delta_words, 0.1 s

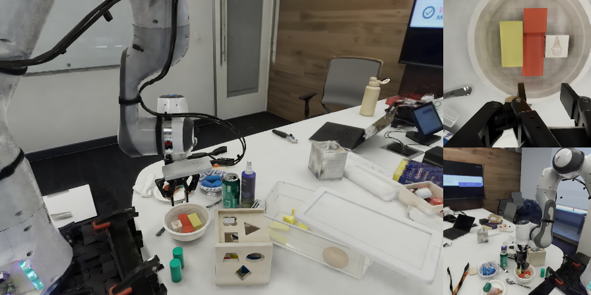R -138 536 708, 0 100 0, -91 -1 -42, 43. Camera 636, 0 44 90, 100 1 0

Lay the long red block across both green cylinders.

R right 1 down 10 away 1 tipnear 2 tipright 1 close 5
